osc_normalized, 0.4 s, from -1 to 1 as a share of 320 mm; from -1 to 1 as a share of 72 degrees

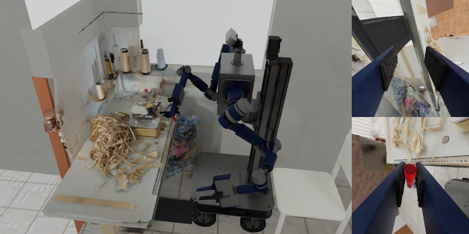R 355 90 194, 21 75 -62, -1 -64 -77, 13. L 139 557 49, 93 -8 -37, 33 -34 88, 39. Camera 113 1616 1232, 12 -82 -56, -99 -14 0

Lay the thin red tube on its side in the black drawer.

[-0.024, 0.039, 0.009, -0.004, -0.003, 0.016, 1.00, 0.000, 0.000, 0.000, 0.000, 0.000, 0.000, 0.09]
